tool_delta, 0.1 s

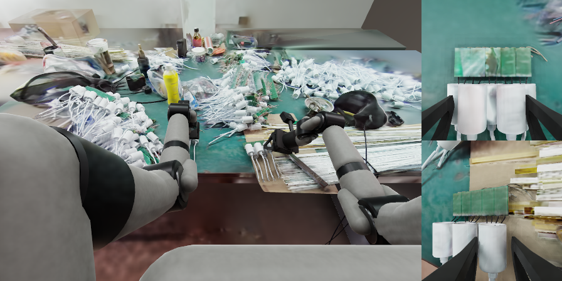R 223 578 536, -48 78 40, 87 47 12, 34. L -101 583 612, 0 84 54, 100 0 -1, 70. Base. Camera 623, 0 71 70, 100 0 0

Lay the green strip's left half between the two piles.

R500500500500500500507 L500501499500500500507 B500500500
